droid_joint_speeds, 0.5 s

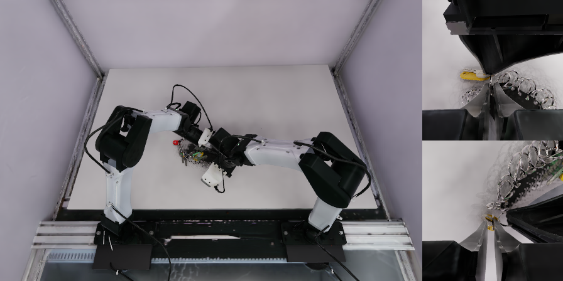R joints 50 102 58 -26 -1 -94, 269 -30 40, 22 29 -93, 52 77 36, 3. L joints -28 123 75 -33 66 92, 290 -5 44, -37 -84 -39, -86 47 -19, 2. Camera -115 -1 853, 49 3 -87, 0 -100 -3

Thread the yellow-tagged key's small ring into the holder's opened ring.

[0.00, 0.01, 0.01, 0.00, -0.01, 0.00, 1.00, 0.00, 0.00, 0.00, -0.01, 0.00, 0.01, 1.00]
